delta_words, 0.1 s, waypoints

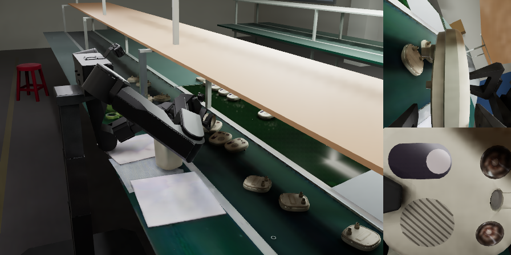R 30 612 1695, 28 82 50, 88 -1 -47, 99. L 19 607 1758, 79 8 -61, -20 -91 -37, 46. Camera 804, 0 34 94, 100 0 0

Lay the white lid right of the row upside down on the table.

R right 2 cw 1 close 10 L right 1 up 3 near 3 tipaway 0 close 46
